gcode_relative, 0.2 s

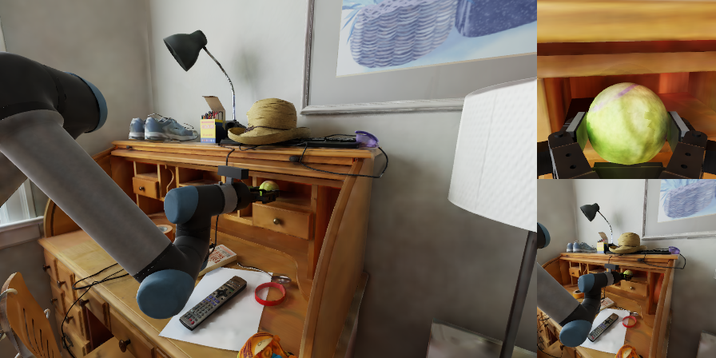R 681 -403 282, 99 -14 -8, -14 -99 -1, 60. Camera 124 -753 444, 83 52 -18, 53 -85 1

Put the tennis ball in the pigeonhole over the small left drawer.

G91 G1 X-2.0 Y0.2 Z0.4 A0.0 B0.0 C0.0 S19.5
